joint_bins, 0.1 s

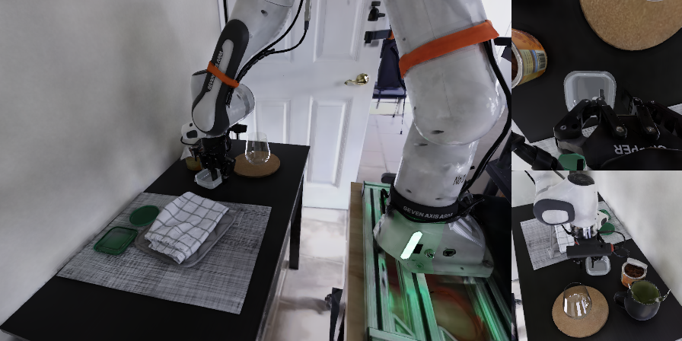R joints -16 29 2 -125 -2 156 -89, 536 -137 29, 0 0 -100, -97 25 0, 36. Camera 170 510 521, 29 -79 -54, -95 -31 -5

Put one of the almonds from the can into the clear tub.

128 127 128 128 128 127 128 107
